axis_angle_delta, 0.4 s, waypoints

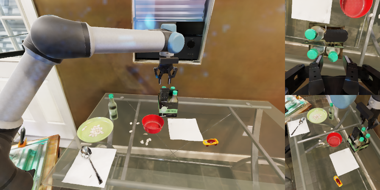R 751 234 207, 0 -1 -100, -94 35 0, 43. Camera 342 -405 549, 33 80 -50, 92 -39 -1

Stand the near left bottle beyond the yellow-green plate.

position: 0.1 0.4 -4.4; rotation: 0.08 -0.03 -1.00 3.3; gripper: 4.3
